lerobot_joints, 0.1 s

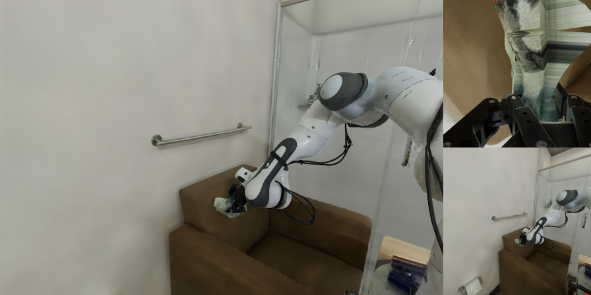R joints -45 60 27 -112 -12 205 -89, 688 -173 -37, 68 5 -73, -67 44 -59, 40. Camera 126 529 456, 64 -74 -23, -75 -66 2
{"j1.pos": -44.6, "j2.pos": 60.1, "j3.pos": 26.9, "j4.pos": -112.2, "j5.pos": -11.8, "j6.pos": 204.7, "j7.pos": -89.0, "grip.pos": 45}

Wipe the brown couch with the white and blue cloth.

{"j1.pos": -44.6, "j2.pos": 60.2, "j3.pos": 26.9, "j4.pos": -112.1, "j5.pos": -11.8, "j6.pos": 204.7, "j7.pos": -89.2, "grip.pos": 1}
